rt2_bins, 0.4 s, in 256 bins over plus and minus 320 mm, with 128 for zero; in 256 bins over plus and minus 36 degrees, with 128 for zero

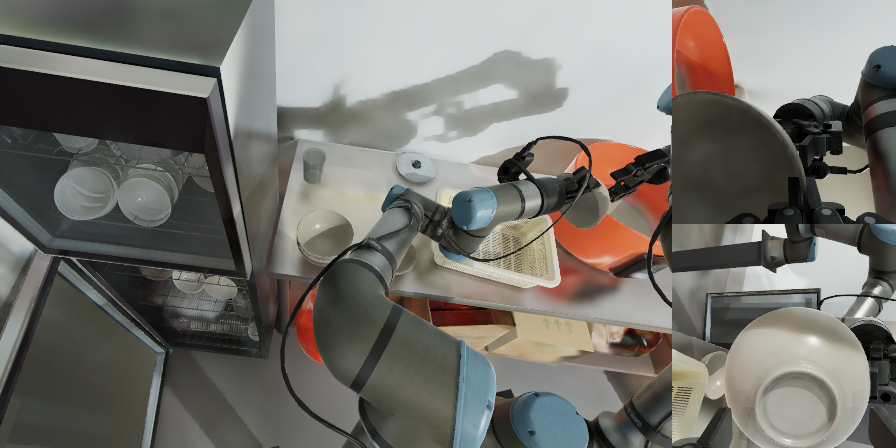R 401 -560 404, -9 94 -33, -3 33 94, 88. L 388 -484 444, 11 -99 -2, -4 -2 100, 5. Camera 46 195 939, 53 -20 -82, -21 -97 10

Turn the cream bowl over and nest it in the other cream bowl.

0 128 128 128 128 128 128 0 128 129 132 128 128 128 254
